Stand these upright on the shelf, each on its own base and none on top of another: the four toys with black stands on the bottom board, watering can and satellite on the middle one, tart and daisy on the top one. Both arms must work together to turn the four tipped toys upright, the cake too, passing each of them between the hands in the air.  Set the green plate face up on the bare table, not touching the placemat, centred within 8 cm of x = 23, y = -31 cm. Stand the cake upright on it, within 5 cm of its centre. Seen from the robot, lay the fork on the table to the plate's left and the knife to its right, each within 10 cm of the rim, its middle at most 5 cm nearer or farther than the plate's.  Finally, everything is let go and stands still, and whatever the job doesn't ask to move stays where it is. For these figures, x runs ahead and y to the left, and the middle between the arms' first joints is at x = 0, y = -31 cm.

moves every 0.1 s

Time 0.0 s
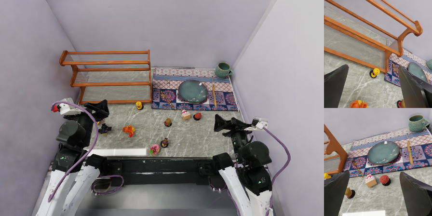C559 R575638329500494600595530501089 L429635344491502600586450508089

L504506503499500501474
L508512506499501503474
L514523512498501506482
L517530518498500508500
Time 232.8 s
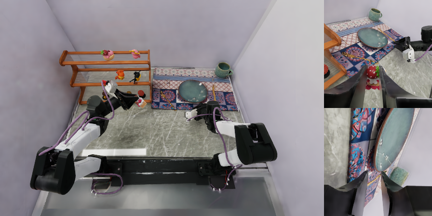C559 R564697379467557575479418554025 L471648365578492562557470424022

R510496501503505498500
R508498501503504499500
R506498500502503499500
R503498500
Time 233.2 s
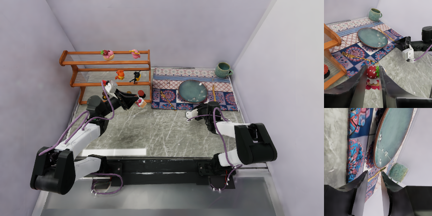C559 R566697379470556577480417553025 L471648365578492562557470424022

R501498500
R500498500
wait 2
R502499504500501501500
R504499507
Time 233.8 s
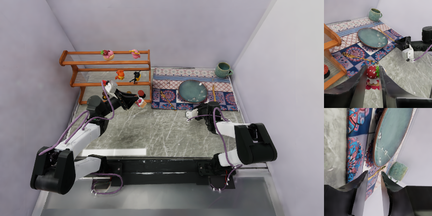C559 R566697379471556578480417552025 L471648365578492562557470424022

R506499510500502500500
R504499510
R503498512
R503494515501501501500
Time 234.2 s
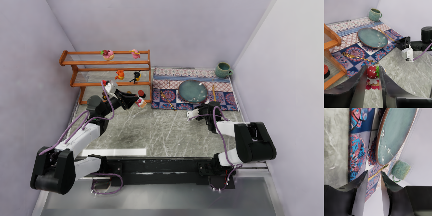C559 R568698379473557577481418554025 L471648365578492562557470424022

R504493517502502501500
R504494517
R502495514
R501495511
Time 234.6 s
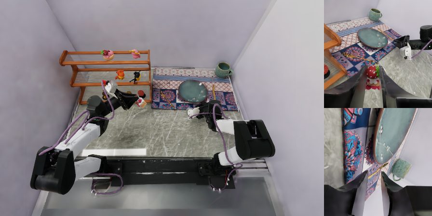C559 R570698381474557578482418554025 L471648365578492562557470424022

R499494510
R499494509
R499494509
R499494509
R498495508
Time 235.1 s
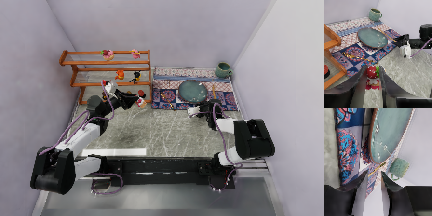C559 R570696383474556579482417553025 L471648365578492562557470424022

R498499504
R498501501
R498501500
hold
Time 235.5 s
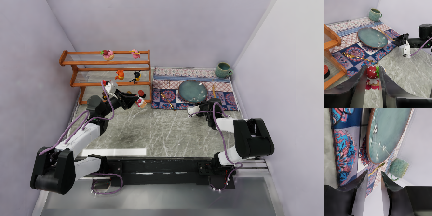C559 R570696384474556579482417553025 L471648365578492562557470424022

hold
R498504503
R496507506
R494515513
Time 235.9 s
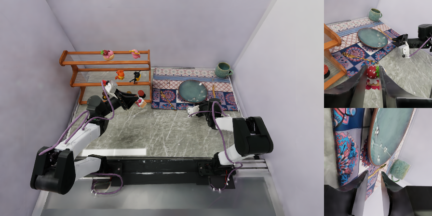C559 R570698385474557578482418554025 L471648365578492562557470424022

R491517518
R493511516
R493507516503501500500
R493502516504502500500
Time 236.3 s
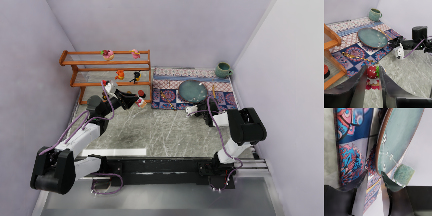C559 R568704389473558577482418555025 L471648365578492562557470424022

R493502515503502500500
R494504513
R496503510
R496503510
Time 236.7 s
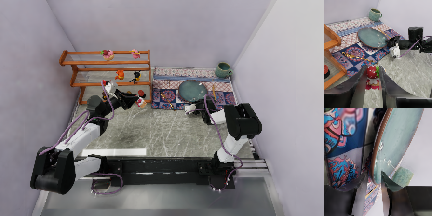C559 R567706393473557578482418554025 L471648365578492562557470424022

R496504508
R496502506
R496502506
R497502506
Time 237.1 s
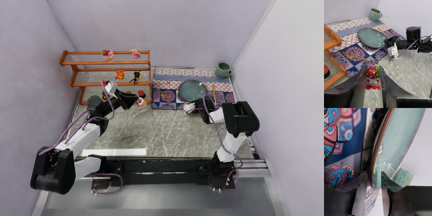C559 R567707396473556578482417553025 L471648365578492562557470424022

R497503506
R497502503
R497501501
R497499500
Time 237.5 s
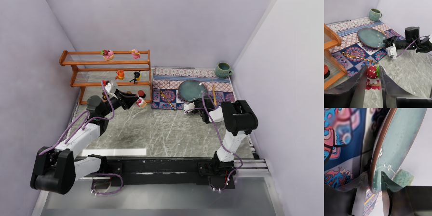C559 R566708397473556578482417553025 L471648365578492562557470424022

R498499500
R498499500
R498499500
hold
hold
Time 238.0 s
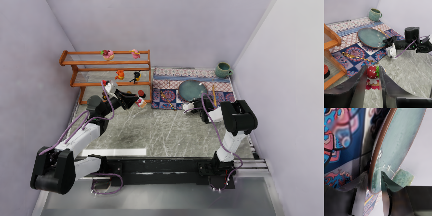C559 R566708397474556579483417553025 L471648365578492562557470424022

hold
hold
hold
hold
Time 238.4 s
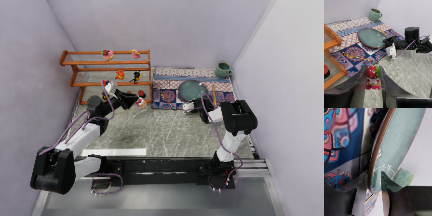C559 R566708397475556579483417553025 L471648365578492562557470424022

hold
R500500499500499500476
R500500499500499500476
R500500499500500500486
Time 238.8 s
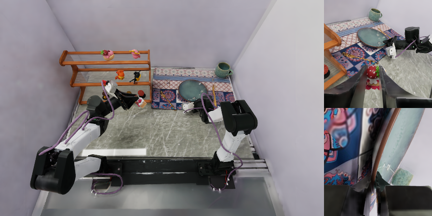C559 R566708397474555579483417553008 L471648365578492562557470424022

R501502499499500500494
R501502499499500500494
R500502499499500500494
R501496499501500500494
R501491499
R501480498504500501494
R501469498506500502494
R497463494507500502494
